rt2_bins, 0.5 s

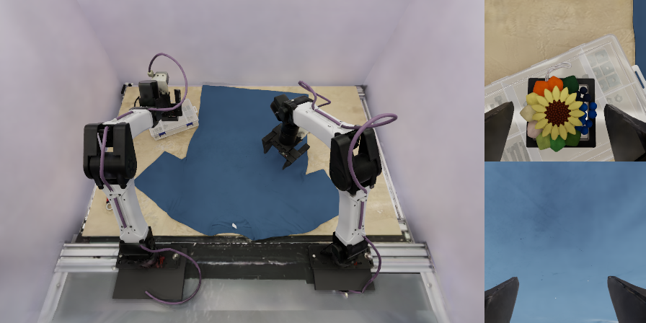R 337 -119 66, -1 0 -100, -74 -68 1, 88. L 561 310 85, 82 0 -58, 1 -100 1, 88. Camera -110 11 855, 48 0 -88, 0 -100 0

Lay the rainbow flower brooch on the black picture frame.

0 128 128 128 128 128 128 0 100 128 160 128 128 128 0
